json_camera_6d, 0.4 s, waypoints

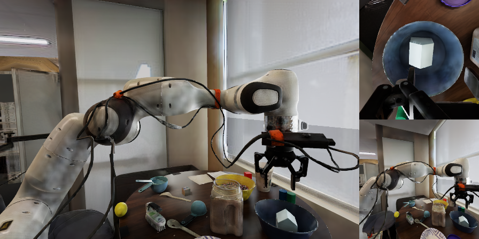R 304 204 535, 2 100 6, -94 0 35, 70. Camera 410, -2 -100 -7
{"arm": {"position": [0.304, 0.204, 0.535], "rotation": [-0.347, 0.067, -0.935, -0.938, -0.003, 0.347], "gripper": 0.070}}

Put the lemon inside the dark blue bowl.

{"arm": {"position": [0.169, 0.164, 0.563], "rotation": [-0.254, 0.072, -0.965, -0.967, -0.006, 0.254], "gripper": 0.075}}
